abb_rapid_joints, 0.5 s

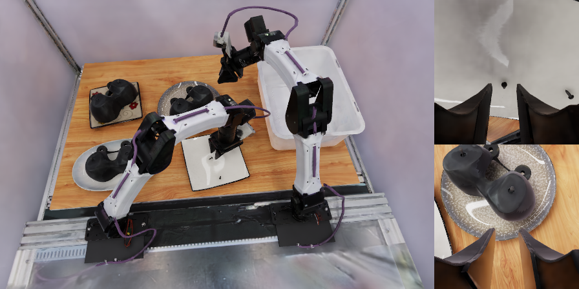R joints 14 124 117 -50 -51 -49, 467 -77 183, 15 83 -54, 98 -19 -2, 30. L joints -57 136 116 -72 -2 6, 233 -41 32, -1 5 -100, -89 -45 -1, 26. Camera -166 -18 847, 47 -3 -88, -8 -100 -1
T_ROB_R: MoveAbsJ [13.5,123.6,116.8,-50.4,-50.9,-49.3], vmax, fine, tool0;
T_ROB_R: g_MoveTo 29.8;
T_ROB_L: MoveAbsJ [-57.1,136.2,116.2,-72.5,-1.7,6.1], vmax, fine, tool0;
T_ROB_L: g_MoveTo 25.7;

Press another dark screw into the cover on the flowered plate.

T_ROB_R: g_MoveTo 29.6;
T_ROB_L: MoveAbsJ [-57.2,138.4,117.3,-74.5,-2.2,6.1], vmax, fine, tool0;
T_ROB_L: g_MoveTo 24.9;
